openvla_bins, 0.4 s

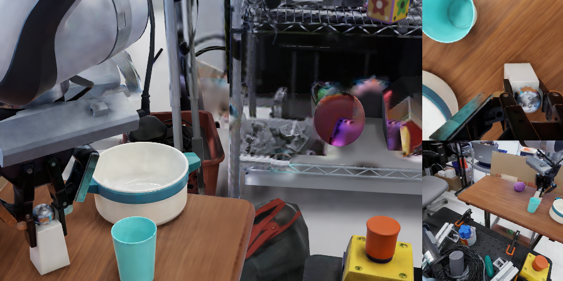R -186 100 744, -1 88 48, -83 26 -49, 30. Camera 487, 0 -88 -47

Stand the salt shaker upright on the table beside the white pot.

128 128 128 127 128 128 175
